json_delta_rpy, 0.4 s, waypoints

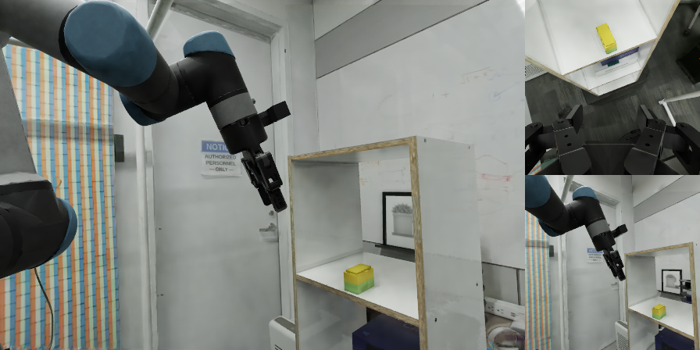R 449 -77 199, 39 -6 -92, -34 -94 -8, 62. Camera 160 -462 235, 57 82 3, 82 -57 -4

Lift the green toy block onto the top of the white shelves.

{"arm": {"position": {"x": 149.4, "y": -42.4, "z": -137.7}, "rotation": {"roll": -13.2, "pitch": -21.8, "yaw": 24.9}}}
